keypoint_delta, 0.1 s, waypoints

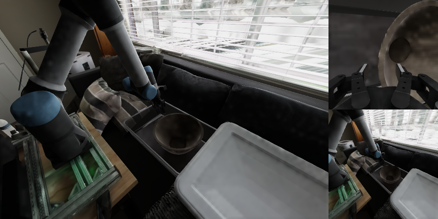R -60 571 698, 25 93 -27, 65 -37 -66, 50. Camera 782, -4 62 78, 100 6 0

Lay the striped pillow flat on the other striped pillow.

R500496499497501505504498499
